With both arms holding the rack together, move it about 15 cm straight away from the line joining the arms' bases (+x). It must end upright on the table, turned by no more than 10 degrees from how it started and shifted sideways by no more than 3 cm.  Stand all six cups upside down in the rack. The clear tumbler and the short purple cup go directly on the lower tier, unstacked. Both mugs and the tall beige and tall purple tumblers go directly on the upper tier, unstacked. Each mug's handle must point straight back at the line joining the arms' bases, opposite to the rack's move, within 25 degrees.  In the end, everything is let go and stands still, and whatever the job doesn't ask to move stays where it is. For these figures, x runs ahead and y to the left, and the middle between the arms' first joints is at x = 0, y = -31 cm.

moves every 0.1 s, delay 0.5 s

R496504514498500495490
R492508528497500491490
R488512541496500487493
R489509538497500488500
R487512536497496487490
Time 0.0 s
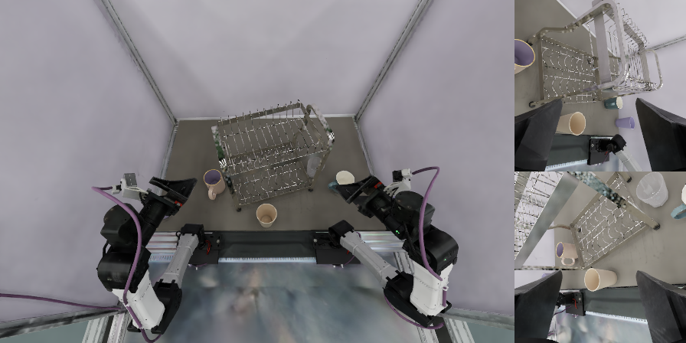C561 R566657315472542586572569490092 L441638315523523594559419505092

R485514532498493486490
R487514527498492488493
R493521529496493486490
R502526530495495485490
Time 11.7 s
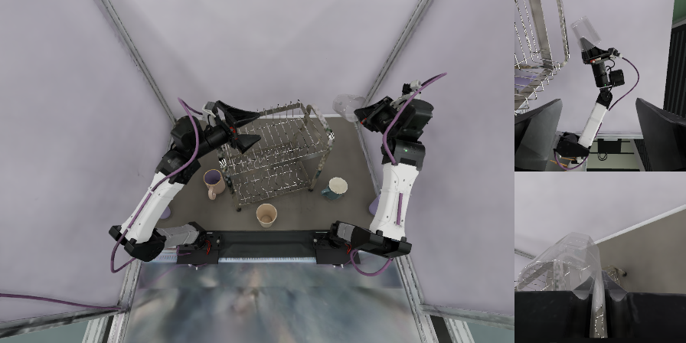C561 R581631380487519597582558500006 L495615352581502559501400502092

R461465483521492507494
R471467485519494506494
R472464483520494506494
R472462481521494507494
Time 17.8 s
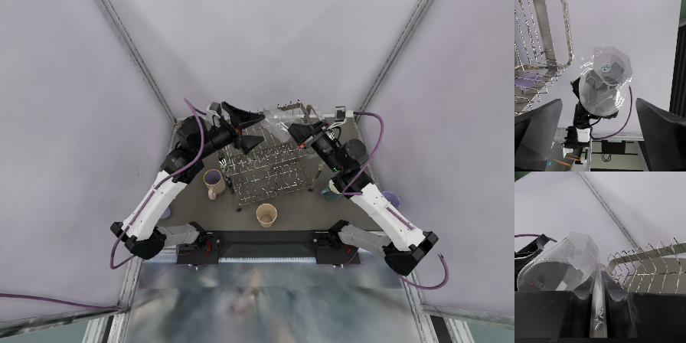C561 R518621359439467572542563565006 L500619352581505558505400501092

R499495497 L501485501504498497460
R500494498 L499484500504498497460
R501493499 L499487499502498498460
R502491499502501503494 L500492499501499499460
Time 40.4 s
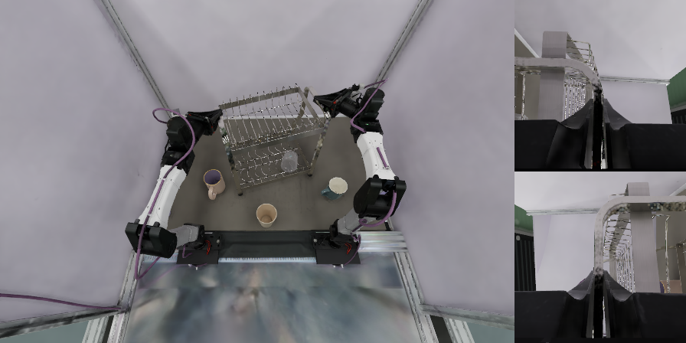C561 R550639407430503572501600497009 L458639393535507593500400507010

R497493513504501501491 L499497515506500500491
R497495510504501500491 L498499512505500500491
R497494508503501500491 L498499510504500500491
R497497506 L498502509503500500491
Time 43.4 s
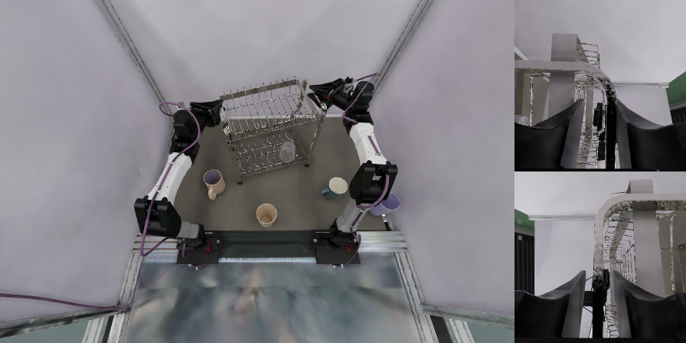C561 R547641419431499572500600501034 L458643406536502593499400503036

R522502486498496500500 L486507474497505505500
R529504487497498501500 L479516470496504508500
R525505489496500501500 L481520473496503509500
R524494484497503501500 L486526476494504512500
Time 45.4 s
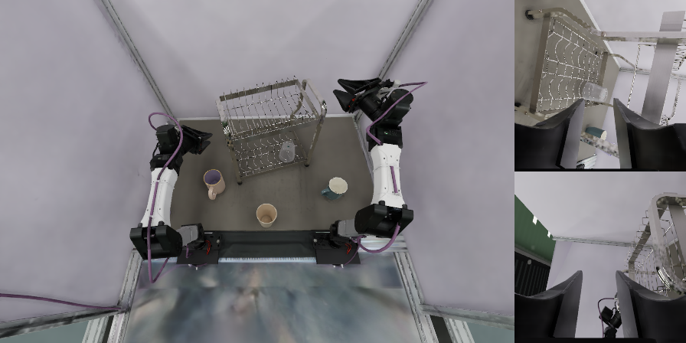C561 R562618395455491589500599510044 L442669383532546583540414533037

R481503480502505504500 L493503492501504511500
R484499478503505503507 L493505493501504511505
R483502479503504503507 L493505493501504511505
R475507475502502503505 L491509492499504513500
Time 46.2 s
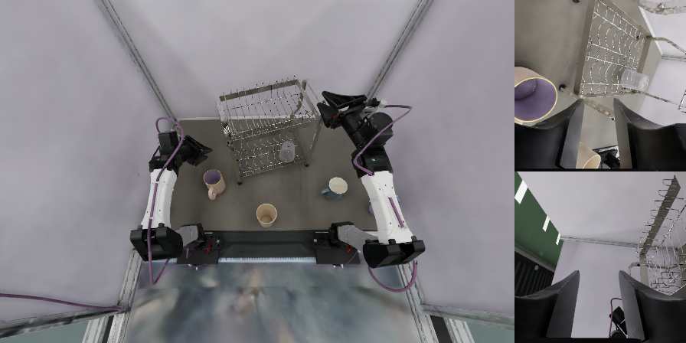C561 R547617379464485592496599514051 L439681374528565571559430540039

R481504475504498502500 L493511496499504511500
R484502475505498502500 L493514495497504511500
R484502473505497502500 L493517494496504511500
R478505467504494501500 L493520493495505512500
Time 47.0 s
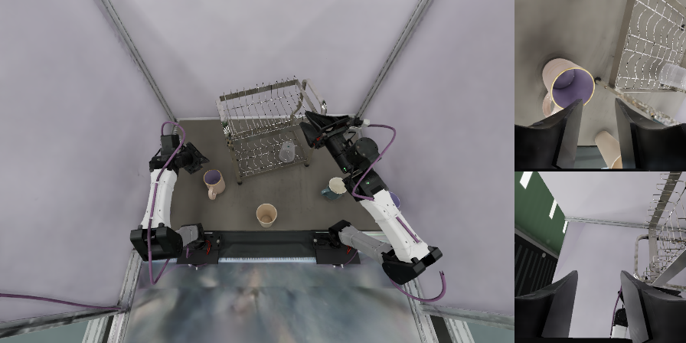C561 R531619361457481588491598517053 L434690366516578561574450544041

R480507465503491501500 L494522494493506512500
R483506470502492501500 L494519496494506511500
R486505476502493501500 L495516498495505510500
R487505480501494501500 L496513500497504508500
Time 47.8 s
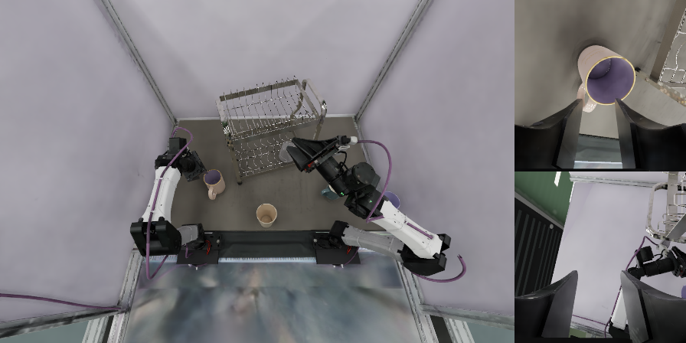C561 R519620338441475577485597520053 L429702358504590544586474544041

R497504497 L503509505499503503500
R497504498 L505511505498504503500
R497504498 L505511504498504503500
R497504498 L505511504498504503500
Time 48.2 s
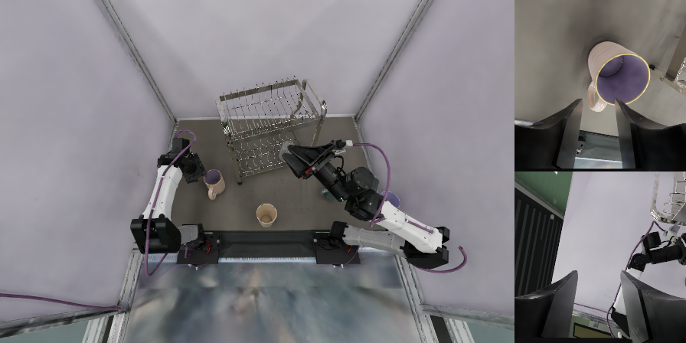C561 R516621333436475572483597519053 L428704357499592539589482543041

R498503498 L504510504499504503500
L504507505500503502500
L503505506
L502503507
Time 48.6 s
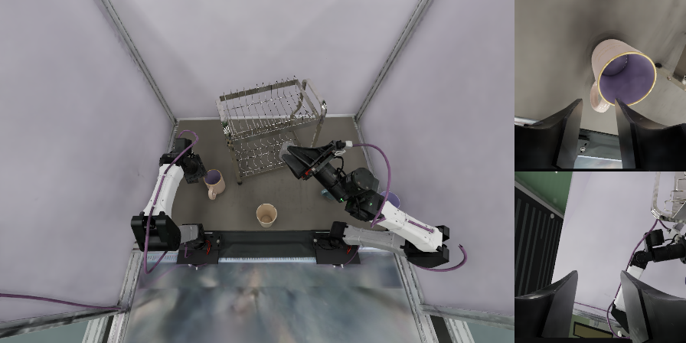C561 R516621332436475572483597519053 L428707356498593536590486541041

L502502507
L502502507
L503502507
L502502507
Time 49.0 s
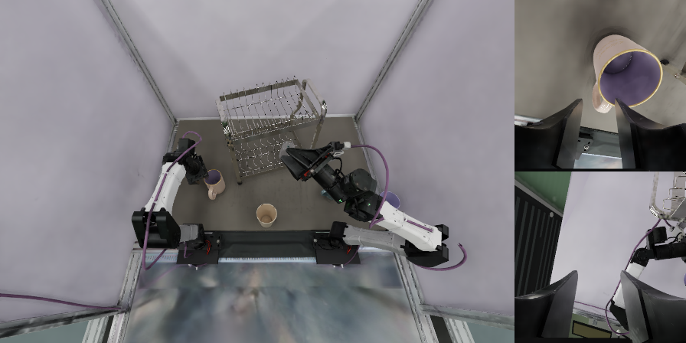C561 R515622332435475572484597519053 L429709355497594533591489539041

L502501507
L501499507
L500498505
L500499503
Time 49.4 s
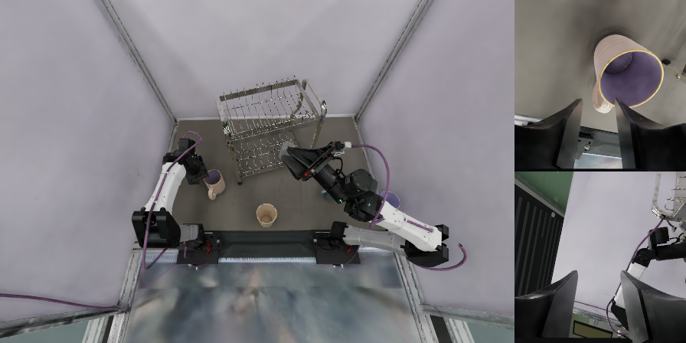C561 R515622331435474572483596520053 L429709355497595532592490539041

hold
hold
hold
hold
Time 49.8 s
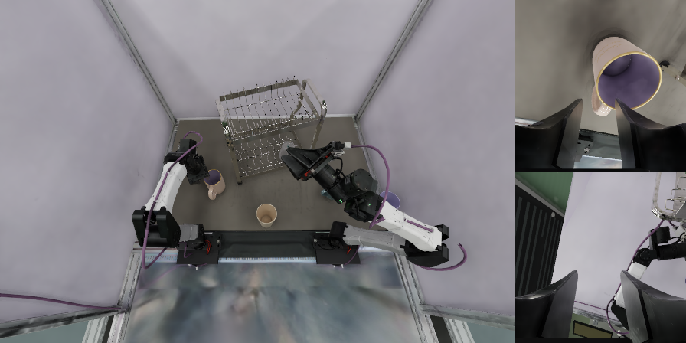C561 R515622331435474572483596520053 L429710356497594533592490538041

L500511507503499500500
L500521514506499500500
L499533507503499500500
L500537501500499500500
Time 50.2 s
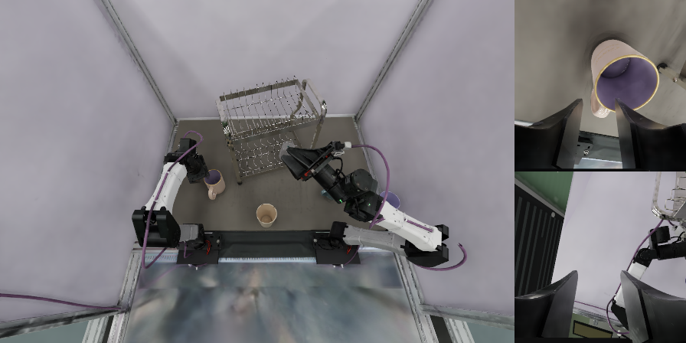C561 R515622331435474572483596520053 L429709357497594535592489538041

L500527500
L500517501500499500500
L500505505
L500501504
L500500502501499500460
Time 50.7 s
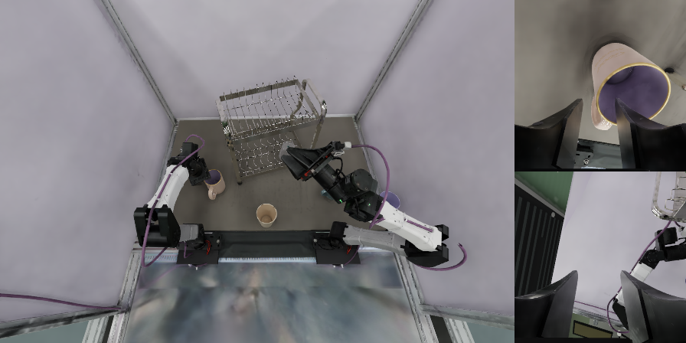C561 R515622331435474572483596520053 L429717357496594535592489538041

L500500501500499499460
L500501500500499499473
L502500500500499498495
L502500500500499498495
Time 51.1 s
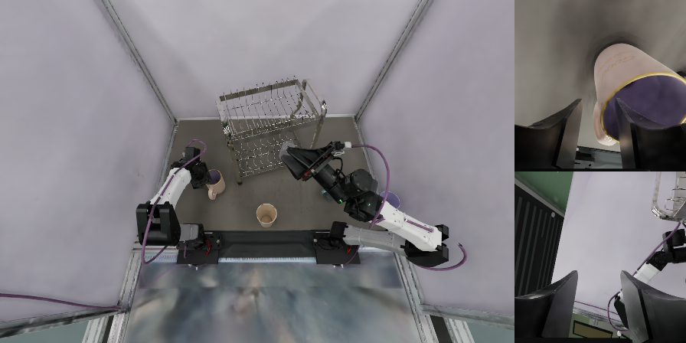C561 R515622331435474572483596520053 L429723356496594534592490538041

L502500500500499498495
hold
hold
hold
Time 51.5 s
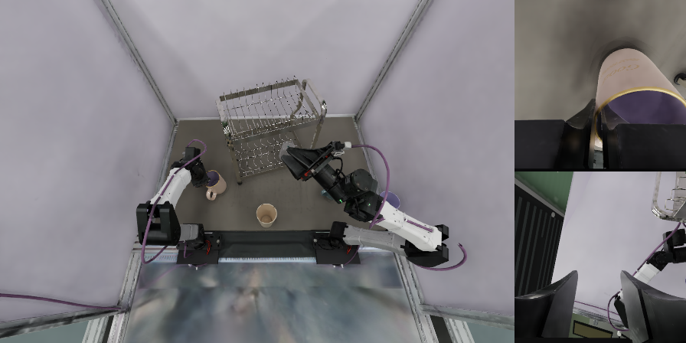C561 R515622331435474572483596520053 L429723357495594534592491538006

hold
L508490489495500495495
L516480478490500490495
L523460468493498483495
L527441464498496477495
L530428466506493474495
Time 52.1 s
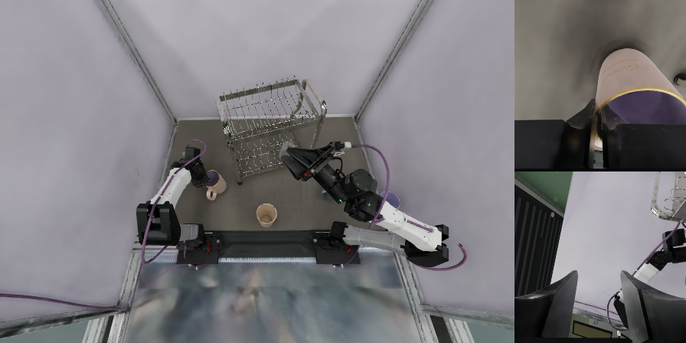C561 R515622332435474572483597520053 L429723357495594534592491539006

L531422465510491472495
L535424466510490471495
L538428466509491470495
L541427473510491470495
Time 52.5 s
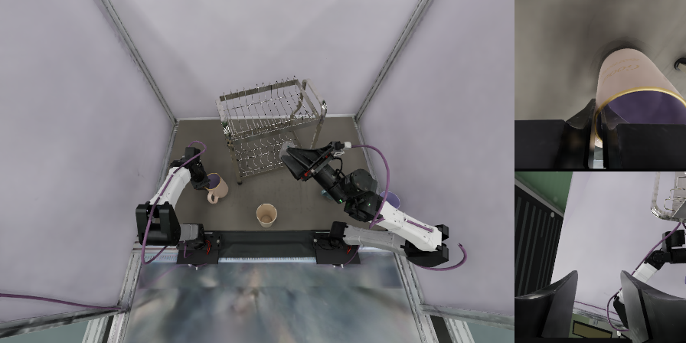C561 R515622332435474572483597520053 L432721350502597525590487541006

L542424480512492470495
L544418490514492470495
L535436496511496477495
L536433500512497476495
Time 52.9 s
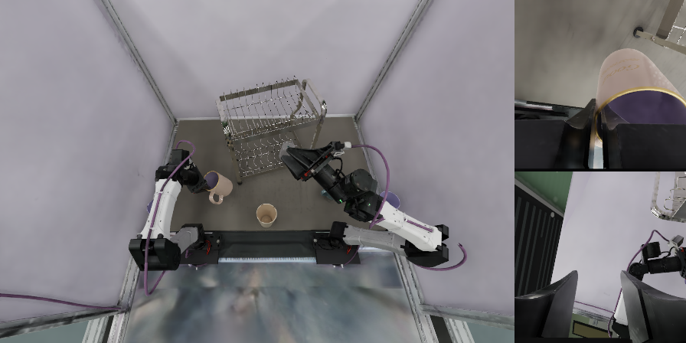C561 R515622332435474572483597520053 L439702341520591536580463547006

L535428505513496475495
L539414509517495472495
L531423510518497477495
L530418514521496476495
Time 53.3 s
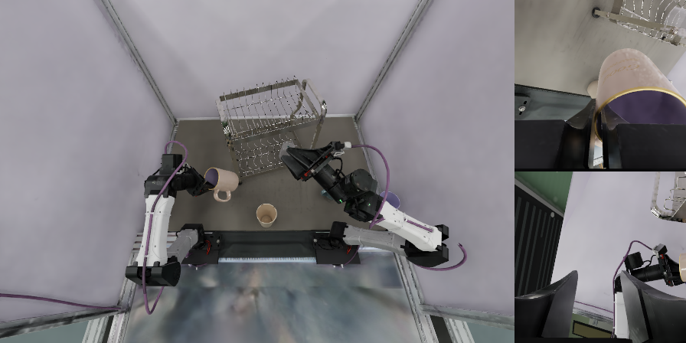C561 R515622332435474572483597520053 L448684336536581547564442551006

L529415516521495475495
L525425513520497479495
L526415517523497477495
L516431516520495482495
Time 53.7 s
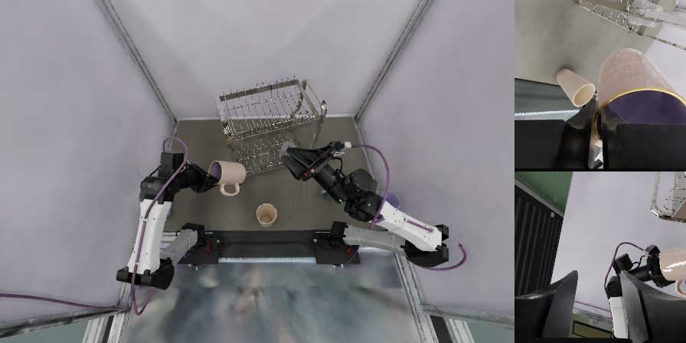C561 R515622332435474572483597520053 L457671336546572552550430552006

L520420519523494479495
L515429513522496482495
L520417518524495478495
L512426516522495481495
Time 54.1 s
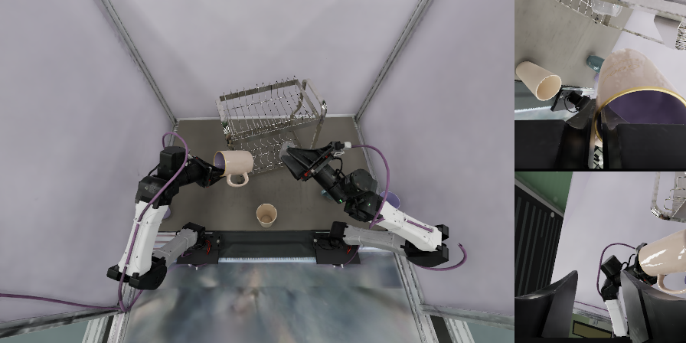C561 R515622332435474572483597520053 L464660338555561557537421548006

L519412518524495477495
L512421513523496480495
L508428509522496483495
L513422513522494478495
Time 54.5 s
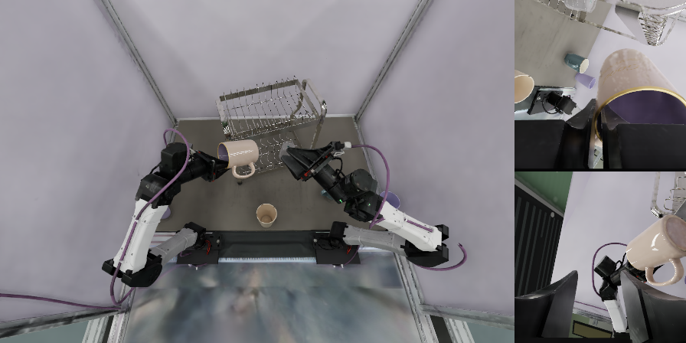C561 R515622332435474572483597520053 L470651341560551562526415545006

L509428509521495481495
L520416516522494475495
L511423513521494478495
L504426509521494480495
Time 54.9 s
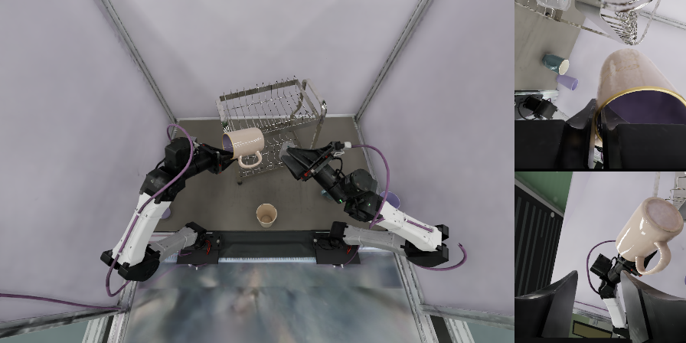C561 R515622332435474572483597520053 L476644346562542566516410542006

L506433501519497481495
L509438496517499482495
L516444494516501483495
L516450495514501485495
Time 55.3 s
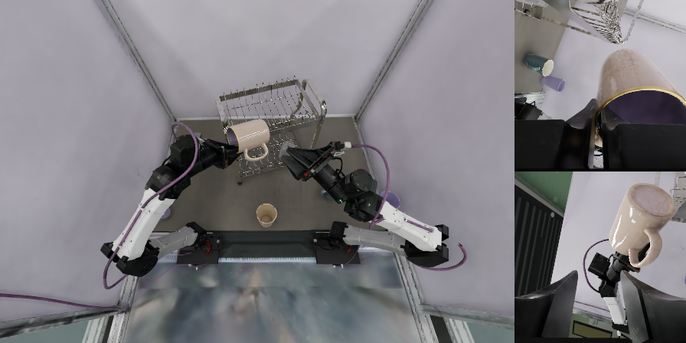C561 R515622332435474572483597520053 L483639350564533570507408538006

L511454498513499486495
L507455500513498486495
L504455500513498486495
L504456500513498486495
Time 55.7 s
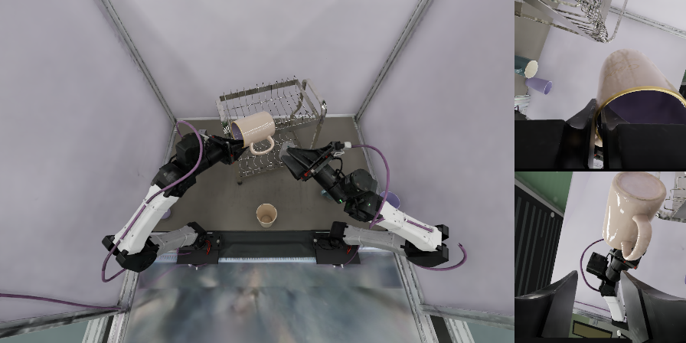C561 R515622332435474572483597520053 L487635351565527571500406535006

L504458499512499487495
L504458499512499487495
L502458499512499487495
L501457498512499487495
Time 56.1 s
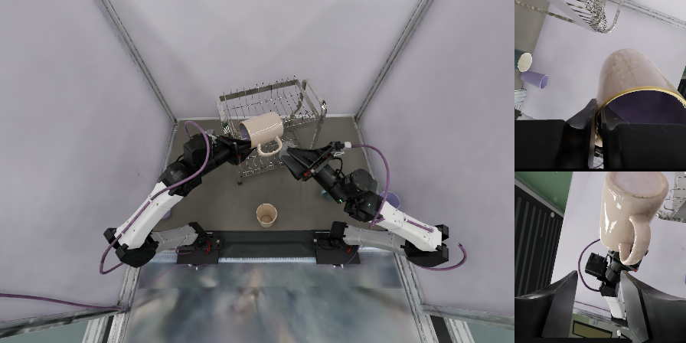C561 R515622332435474572483597520053 L493634350568525569499406535006

L499457498512498487495
L497456498512498488495
L496456499512498488495
L495457499512498488495
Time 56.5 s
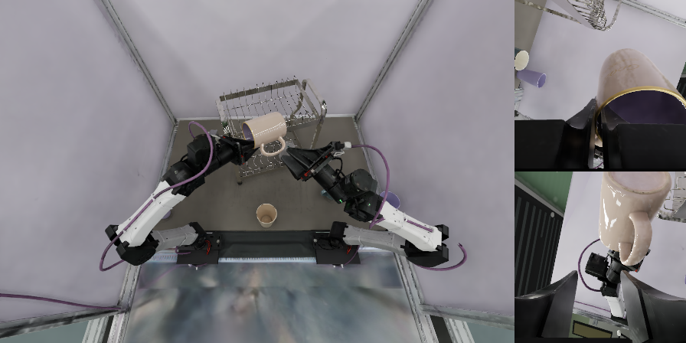C561 R515622332435474572483597520053 L495634350569524568498406535006

L495457499512498488495
L495457499512498488495
L496461498511498489495
L496466497510499491495
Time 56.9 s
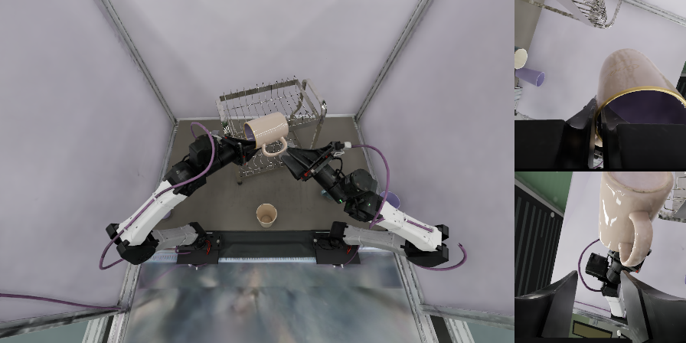C561 R515622332435474572483597520053 L497635350570524568497407535006

L496471496508500493495
L495478496506500495495
L497484497504500497495
L498491499
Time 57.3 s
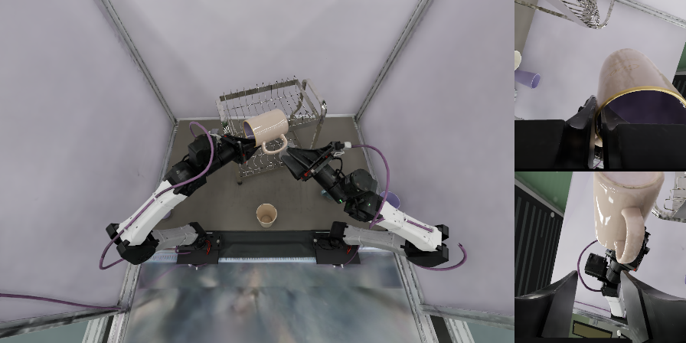C561 R515622332435474572483597520054 L497632351569519569494406532006

L500498500
L501503501
L501506501
L501506501
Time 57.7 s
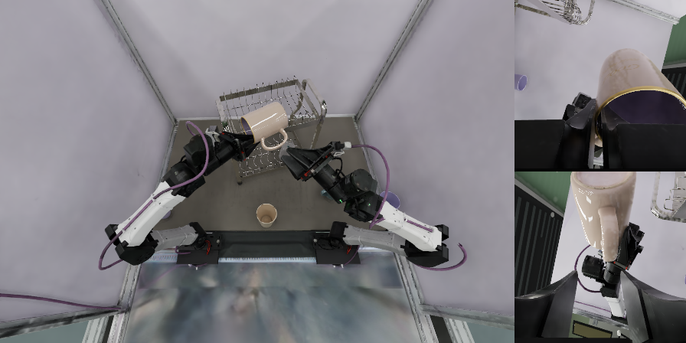C561 R515622332435474572483597520054 L496625350570510571487404526006

L501506501
L501506501
L501506501
L501506501
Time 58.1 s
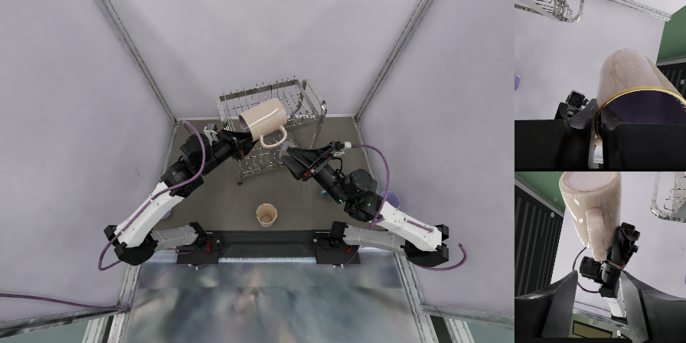C561 R515622332435474572483597520054 L496623350570507571485404524006

L501505501
L501505501
L501504501
L501503501
L501502501
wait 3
R496496496506494500500
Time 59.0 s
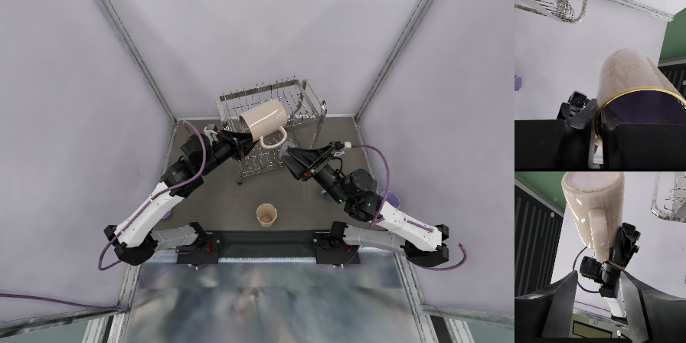C561 R515622332435474572483597520054 L496623350570508571486404525006

R492492492512488499500
R490493503515489498500
R490494515516493496500
R481494519512494496500
R473492517509494497500
R474487510507494499500
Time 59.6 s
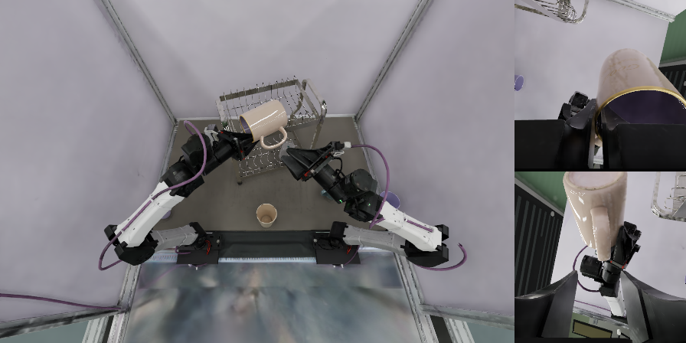C561 R515622331434473570483596520054 L496624350570509571487404525006

R482477506507496502500
R493475501507498503500
R499479498506499503500 L500498499
R503479495507499503460 L500498499
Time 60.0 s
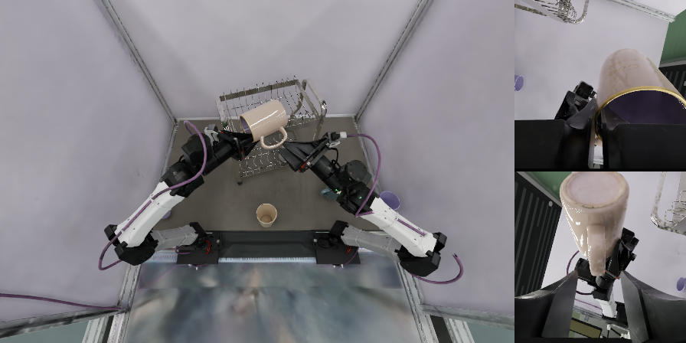C561 R513622338432471567486595527054 L496624350570509571487404525006

R504479494507499503460 L500498499
R504483495506499502460 L500497498
R501494498503500499482 L500494498501501497495
R501494498503500499483 L500494498
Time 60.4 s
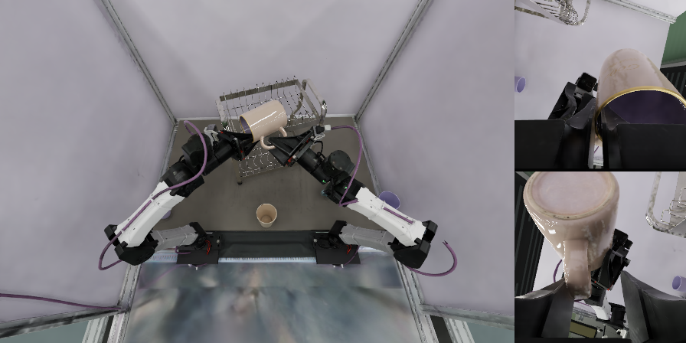C561 R504624343428475564489596526054 L496625350569510572488404525006

R501494498503500500483 L499495498
R501495498503500500490 L500495498
R501496498 L499497499
R501497499 L500497498500500498537
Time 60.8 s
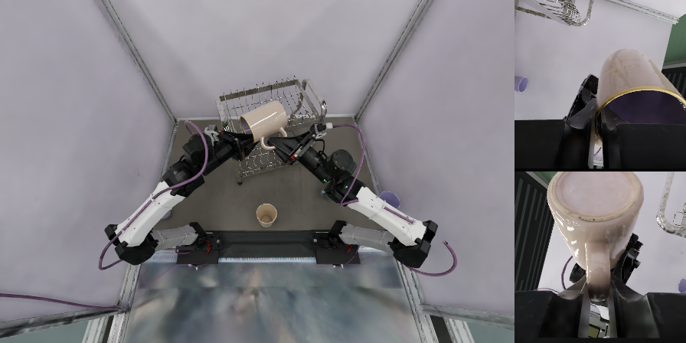C561 R504621343428470563486595529018 L496625350569511571489404526006

R501497499 L500498498500500498537
R501498499 L500501498500500500531
R502496499 L501514501497500505500
R502496501 L502516503497500506500
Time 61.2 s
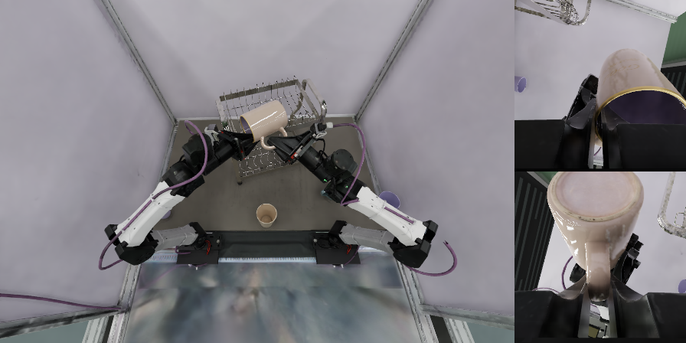C561 R504620343428470563486595529018 L496625350569510571488404525006

R503496501 L502515503497500506500
R503497501 L502515503497500506500
R502497501 L498520497496501507500
R502497500 L493525491494503508500
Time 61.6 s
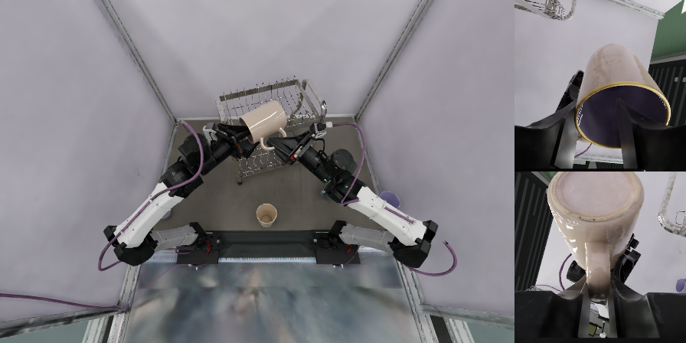C561 R504620342427470561487594531018 L495620350570503571482404523043

R510500505502505495490 L480527486495501510500
R518504510505509488490 L469530484495499511500
R524504517507514483490 L472542488495498515500
R529499521508517480490 L479550490494498518500
R526491520510515481490 L496563492492500523500
R523484519510514483490 L508577496489502527500
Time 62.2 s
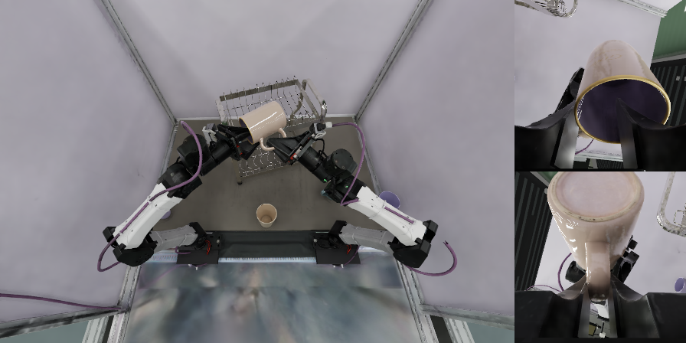C561 R503621342427471561488594531018 L494620347572505569483404524043

R518484517509512486490 L511575499489502526500
R513488521508511485490 L512577499489502528500
R512491524507511484490 L511574499489501528500
R512489524507510486490 L511569499490501527500
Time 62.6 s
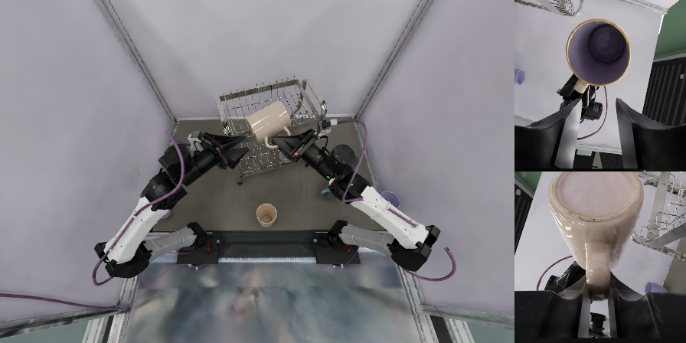C561 R508626348430483570510594533018 L484623340571507570487403522043

R513486526507511485490 L511573498490502529500
R513484527508511484490 L509575497490502531500
R512482522508510487490 L505567497492501528500
R514483527509511485490 L503568494493502530500
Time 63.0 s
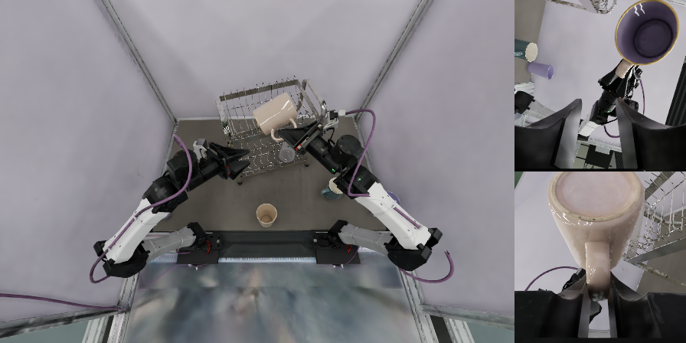C561 R513624353435488575527589537018 L486634337572520566502404527043

R516485530508512482490 L502569492493503532500
R514483524507510487490 L498559494494502527500
R516483528508510485490 L496560492495502529500
R518486530508510483490 L493559491496503530500
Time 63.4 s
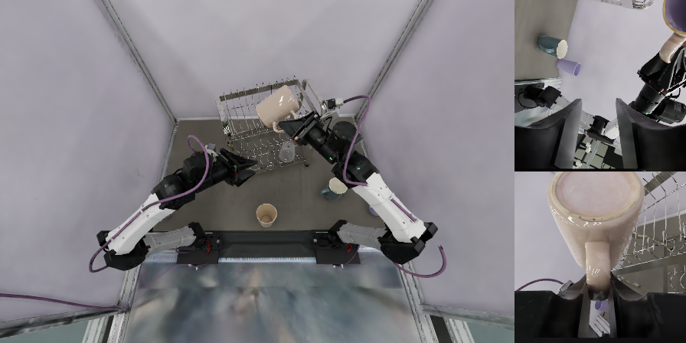C561 R515625364442498581548580536018 L492648335570538560522408533043

R522484538508512479490 L493564486496505534500
R524485543508513477490 L491567485495506536500
R526490542507513476490 L487565485496506537500
R528493540507513475490 L483560484497506536500
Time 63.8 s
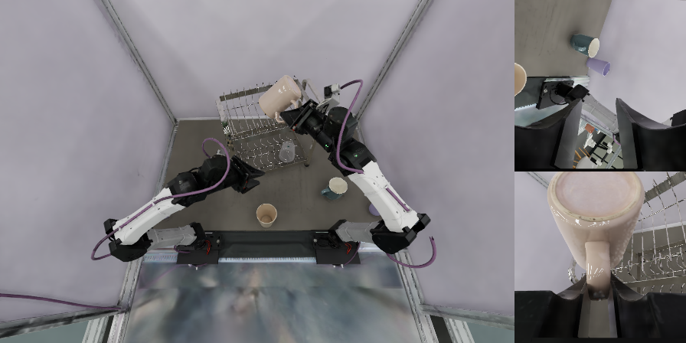C561 R517625373450504586565568535018 L496660332565555553541416536043

R523492525506510482490 L481544489499504529500
R524491524506510482490 L479541489500505528500
R525490525506510482490 L478541489501505529500
R528488530506511480490 L478546486500507533500
